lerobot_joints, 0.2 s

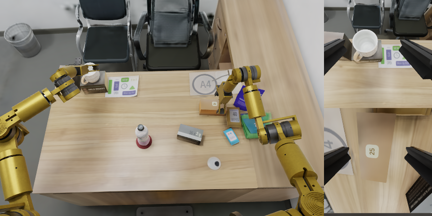R joints -32 72 82 -46 15 96 99, 635 -319 102, 15 2 -99, -99 1 -15, 91. L joints -10 53 13 -72 -64 62 -60, 776 377 306, 66 1 -75, 0 -100 0, 90. Camera 9 -7 1324, 45 0 -89, -3 -100 -2
{"right_j1.pos": -31.5, "right_j2.pos": 72.3, "right_j3.pos": 81.9, "right_j4.pos": -45.9, "right_j5.pos": 14.8, "right_j6.pos": 95.6, "right_j7.pos": 98.7, "right_grip.pos": 100, "left_j1.pos": -9.8, "left_j2.pos": 53.4, "left_j3.pos": 13.0, "left_j4.pos": -71.9, "left_j5.pos": -63.7, "left_j6.pos": 62.0, "left_j7.pos": -59.6, "left_grip.pos": 98}

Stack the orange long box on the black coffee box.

{"right_j1.pos": -30.0, "right_j2.pos": 75.0, "right_j3.pos": 81.9, "right_j4.pos": -41.4, "right_j5.pos": 11.6, "right_j6.pos": 92.9, "right_j7.pos": 102.6, "right_grip.pos": 100, "left_j1.pos": -9.8, "left_j2.pos": 53.4, "left_j3.pos": 13.0, "left_j4.pos": -71.9, "left_j5.pos": -63.7, "left_j6.pos": 62.0, "left_j7.pos": -59.6, "left_grip.pos": 100}
